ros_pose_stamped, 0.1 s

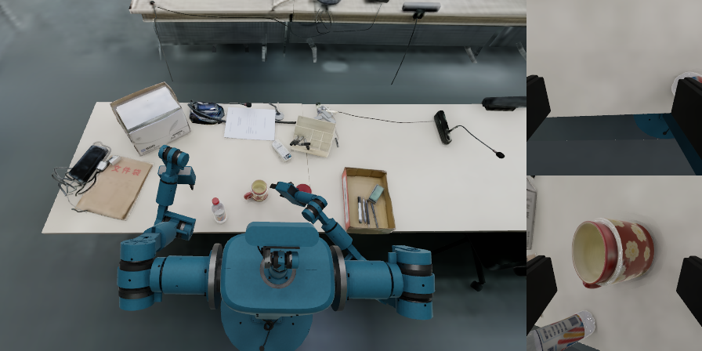R 481 -31 139, 48 56 -68, -23 -67 -71, 72. L 458 413 205, -1 -2 -100, -1 -100 2, 72. Camera -139 45 1469, 47 0 -88, 2 -100 1
right_pose: {position: {x: 0.4809, y: -0.0313, z: 0.1390}, orientation: {x: -0.894, y: 0.202, z: -0.186, w: 0.355}}
right_gripper: {position: 0.0720}
left_pose: {position: {x: 0.4582, y: 0.4127, z: 0.2052}, orientation: {x: 1.000, y: -0.007, z: -0.004, w: 0.012}}
left_gripper: {position: 0.0720}

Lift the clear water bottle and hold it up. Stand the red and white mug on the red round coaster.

right_pose: {position: {x: 0.4742, y: 0.0197, z: 0.1509}, orientation: {x: -0.916, y: 0.206, z: -0.111, w: 0.326}}
left_pose: {position: {x: 0.4602, y: 0.4137, z: 0.2062}, orientation: {x: 1.000, y: -0.007, z: -0.003, w: 0.012}}
